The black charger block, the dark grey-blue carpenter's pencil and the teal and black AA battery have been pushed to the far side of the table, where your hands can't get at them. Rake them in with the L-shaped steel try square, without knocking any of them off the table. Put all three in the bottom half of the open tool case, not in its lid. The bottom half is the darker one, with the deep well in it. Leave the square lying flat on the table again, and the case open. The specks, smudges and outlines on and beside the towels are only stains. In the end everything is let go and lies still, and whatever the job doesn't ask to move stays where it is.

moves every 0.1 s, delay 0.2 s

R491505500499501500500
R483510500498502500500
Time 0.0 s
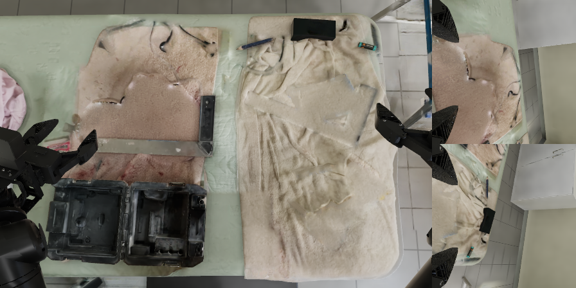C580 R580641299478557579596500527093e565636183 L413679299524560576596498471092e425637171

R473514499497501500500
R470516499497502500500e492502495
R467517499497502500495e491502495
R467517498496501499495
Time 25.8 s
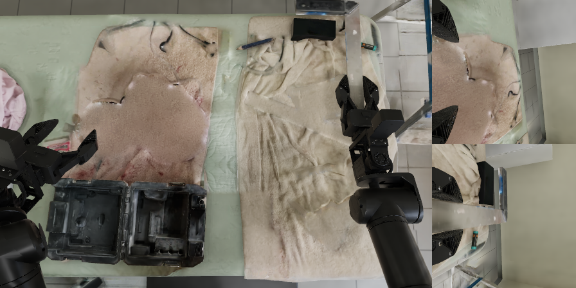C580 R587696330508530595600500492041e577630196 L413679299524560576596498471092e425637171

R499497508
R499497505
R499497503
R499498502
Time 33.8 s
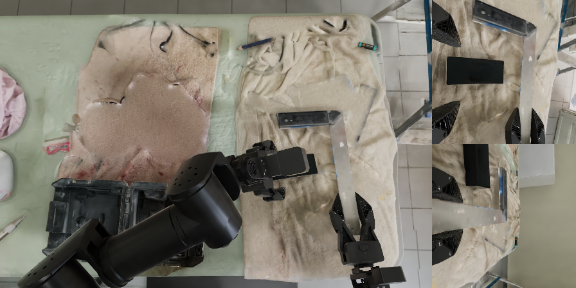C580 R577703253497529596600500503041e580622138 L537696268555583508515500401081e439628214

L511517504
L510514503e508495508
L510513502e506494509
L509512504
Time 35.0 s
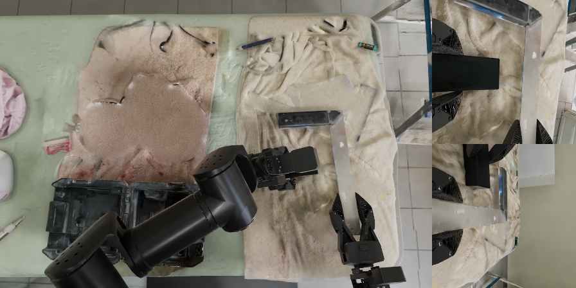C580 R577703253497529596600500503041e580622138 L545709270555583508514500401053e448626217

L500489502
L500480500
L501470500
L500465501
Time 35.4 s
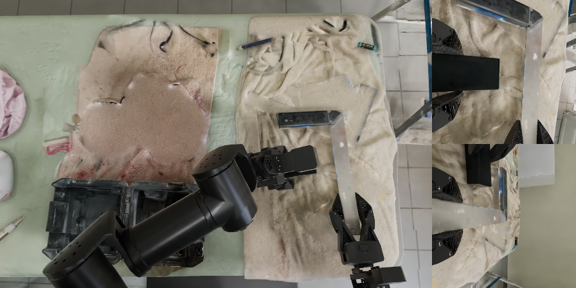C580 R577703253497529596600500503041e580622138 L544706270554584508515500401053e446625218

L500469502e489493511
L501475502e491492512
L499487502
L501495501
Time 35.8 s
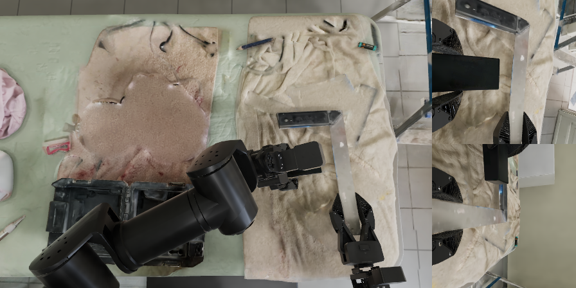C580 R577703253497529596600500503041e580622138 L543695270555583508515499401053e443624220

hold
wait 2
R504499509 L492496496500501500490
R508498517 L483494493
R511495528 L475492490500502500490
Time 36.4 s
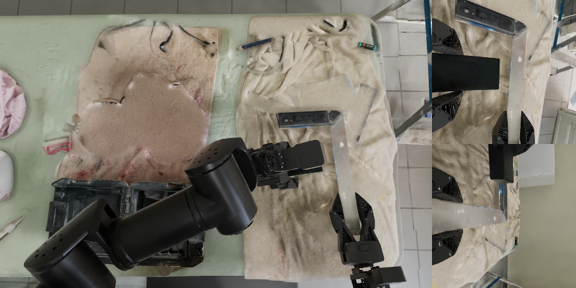C580 R578704253497530595600500503041e581622139 L542693270555583508514500401053e440623221

R512494532 L472491487500503499490
R512494534 L470491488
R513495533 L470492487499502500490
R513495533501501500490 L470492487e467496495
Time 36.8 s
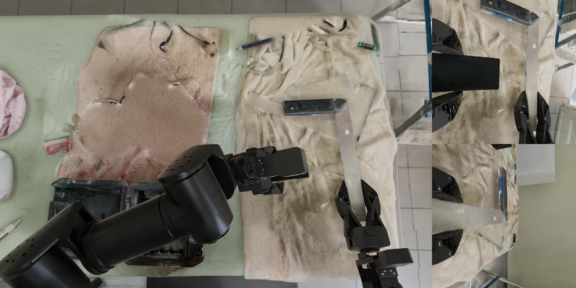C580 R583703264497530595600500503041e583624144 L531690266555583507511501401053e429624220

R514495533 L470493489500502500490
R513496532501502500490 L468496489501502500490
R514496533501504500490e494509519 L469497487500503499490
R514497533500505500490e491510519 L469499486
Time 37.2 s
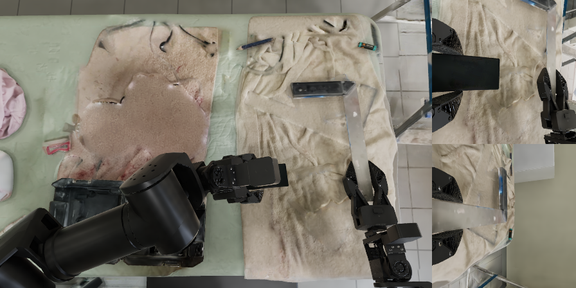C580 R589702276499529596600500501041e583627152 L518688261555583505508500400053e415622217

R513496533501505500490 L468500488500502500490
R514495533501506500490 L469500487
R514497533500507500490 L469500487500502500490
R513496533501507500490 L469500487
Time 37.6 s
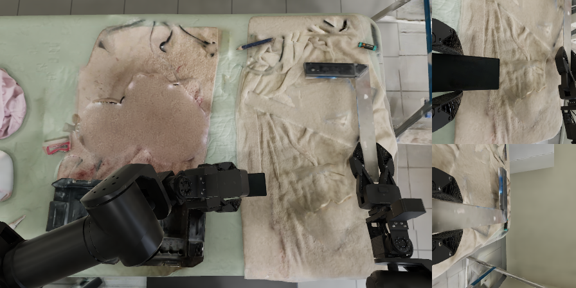C580 R595702288507530595600500492041e581630160 L505688256556583503505500400053e402619212

R513496533501507500490 L468501487500502500490
R513497533501506500490 L468501487500503500490
R513497534501507500490 L468501487
R513497534500507500490 L468500487499502500490e477487480
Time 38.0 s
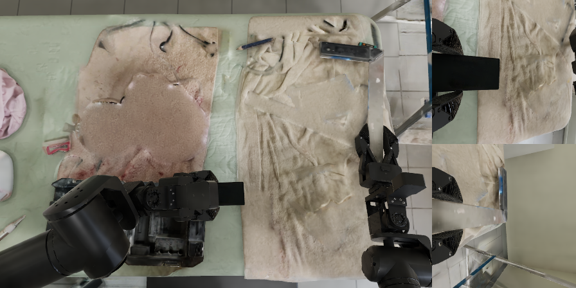C580 R601702300517530594598500483041e578633171 L492688252556583501502500400053e391614206

R512496534500507500490 L468500487e478485479
R511495528501506499490 L468501488500501500490
R508497523501504500490 L468501487500502501490
R504498513 L468501487500502501490
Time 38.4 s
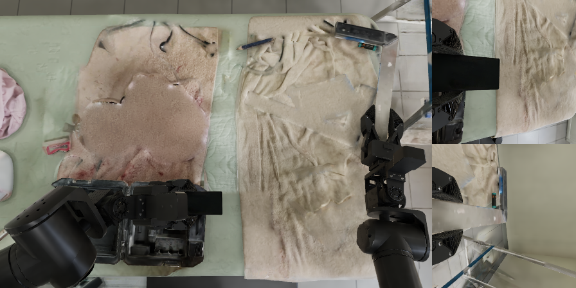C580 R607701312526530592596500472041e575633182 L479689247556583499499500400053e381607199

R501497506 L471501488
R500498502 L480501493500501500490
R500498502 L484501494
R500498502 L484500493500501500490
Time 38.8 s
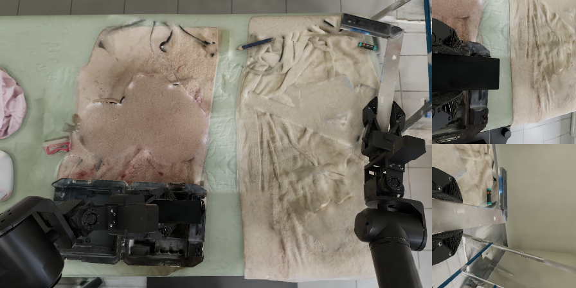C580 R608701314528529591596500471041e575633187 L468689243556583498497500400053e374599194

R500498502e506498502 L482502494
R500498502e507497502 L486501496
L490501497500501500490
L492500498
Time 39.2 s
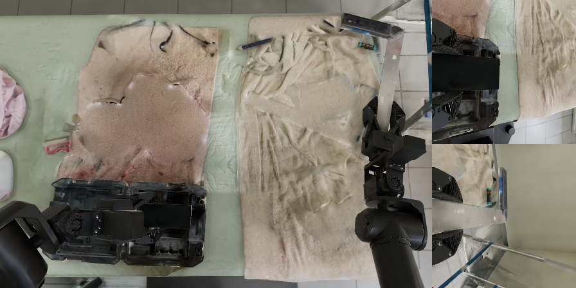C580 R608701315528529592596500471041e575633187 L463689241556583498496500400053e371594191

L492501498
L492501497
L493501497
L493501498
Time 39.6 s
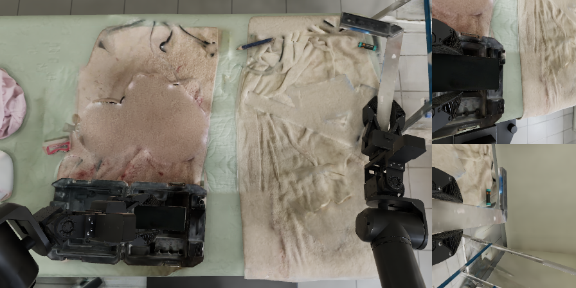C580 R608701315528529591596500471041e576633187 L460689240556583497495500400053e369591190

L493500498
L496500499
hold
hold
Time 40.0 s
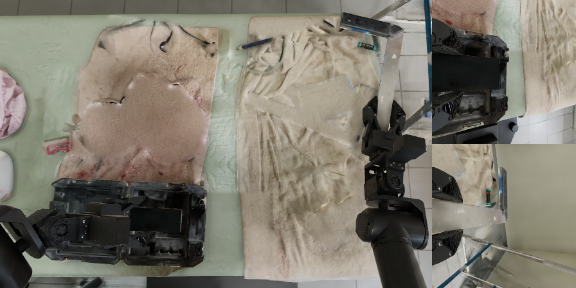C580 R608701315528529591596500471041e576632187 L458689239556583497495500400053e369590190

hold
R500508500498500500490 L499508503
R500516500496500501490 L498515505
R498521500496500501490 L498520503
R497521500496500501490 L499521502
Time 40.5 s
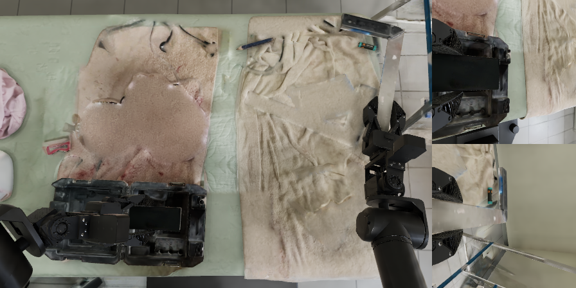C580 R609704315528532591596500470041e576632189 L457692240556583498495501400053e369592190

R492513495497499501490 L499518500
R489507488 L500516499
R486506480 L500515499
R487506478 L501514498
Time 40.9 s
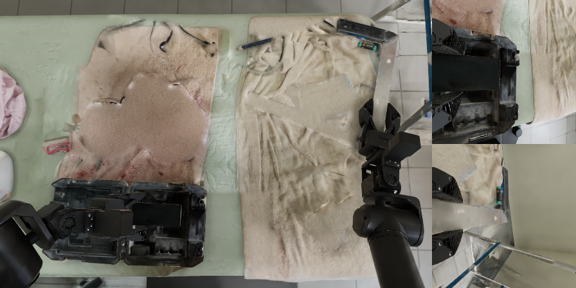C580 R607708314528534590596500471041e574632190 L457699242556583498495501400053e372596190

R483506473 L501514498
R480506469 L501513498
R478506466498499501490e506500466 L500508498499501500514
R478505466e507498467 L500503499499501500510
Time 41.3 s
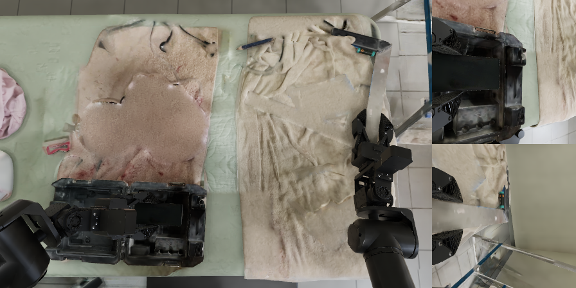C580 R601708305528534590595500470041e575634179 L457705241556583498495501400053e373599191

R478505466497498500490 L501490500500500500508
R478506466498497500490 L500481499
R481505465498496500490 L500472500
R483505464498496500490 L500468500
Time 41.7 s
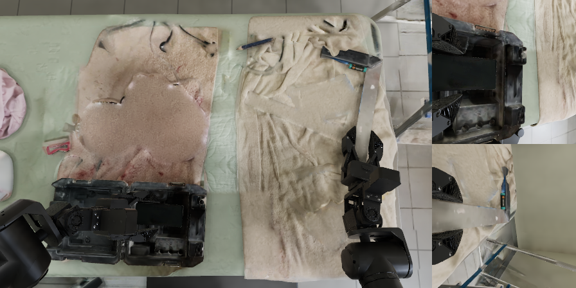C580 R593708293526536590596500472041e577633167 L457701241556583497495500400062e373598191

R484505464498495500490 L508470505
R483505464498494500490 L515475507500499501500
R484504464499493500490 L524484510500498500500
R484504464499493500490 L529491512501498499500
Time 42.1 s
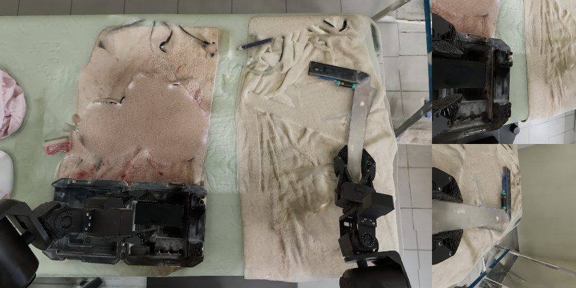C580 R586709280521537591597500478041e578630156 L459690242555583498496500400062e371595192

R486504463498493500490 L530495511500497499494
R485504463498492500490 L529496512500497500494e517526507
R485504463499492500490 L530496512500498500493e519526508
R485504463499492500490e499490478 L531495511500497499495
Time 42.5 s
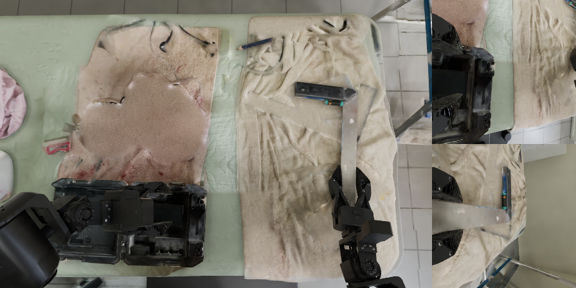C580 R581709267512537592599500487041e581626147 L470688247555584500501500400058e376601195

R486505463498492500490e499489478 L529495511500497499495
R488504463498493500490 L529496511501498499500
R487504463498493500490 L529497512501498500495
R487504463498493500490 L528498512500497500500
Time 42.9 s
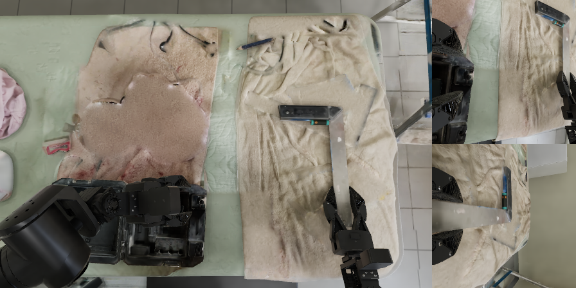C580 R575709254502537593600500498041e582622139 L482686252556583503505500400052e384610200

R486504462498492500490 L529498512500497500495
R486505462498492500490 L528499512500497500500
R487505464498493500490 L529499511500498500495
R488505465498493500490 L528501512500498500500
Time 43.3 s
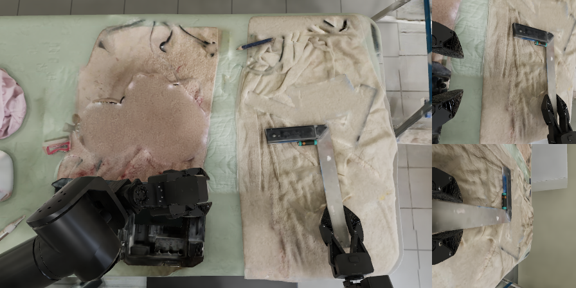C580 R570709241492537593600500508041e583618134 L494685256556583505509500400047e394617205

R489505471498495499490e494495489 L528502511500498500494
R490505477498497499490e492497490 L527503510500497500500
R491504481 L528505509
R491504483 L528507508499499500500
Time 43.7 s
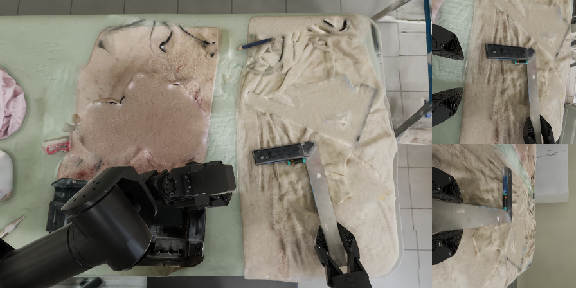C580 R565709231486538592599500515041e582616131 L505686261556583508513500401041e405621210

R497503498 L527509508499499501500
R503502512 L527509508500499501500e530509505
R510497523501502500490 L527511506e529509503
R514493529503503501490 L528514502
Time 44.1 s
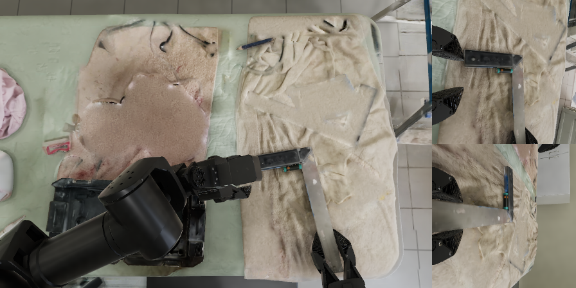C580 R564710230486539591599500516041e581616130 L517688265555583509515501401040e416625214

R515492530504504501490 L526516503
R515492528504504500490 L524515504
R510496516502503500490 L514510502
R508497513502503500490 L511508501
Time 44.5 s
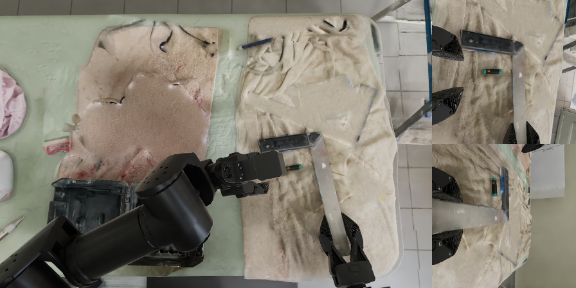C580 R570707242490534593599500510041e582618134 L528694266556583508515500401040e427627215

R508497513502503501490e493506503 L512509503
R509496514502503501490 L513508501
R507497511 L509507502
R504499507501501500490 L506505501
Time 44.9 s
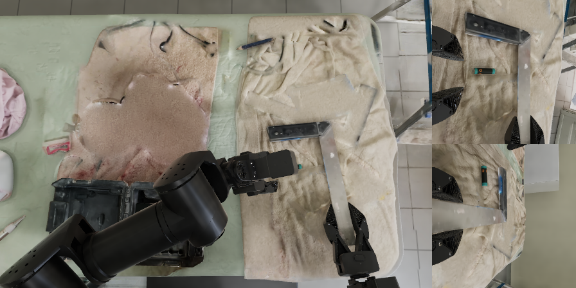C580 R574705247494531595600500506041e581620136 L533697266555583508515500401040e432627216

R503497507 L505504501
R503499506501501500490 L505504501e502496507
R503499505 L505504501e502496507
R503498505 L503505502
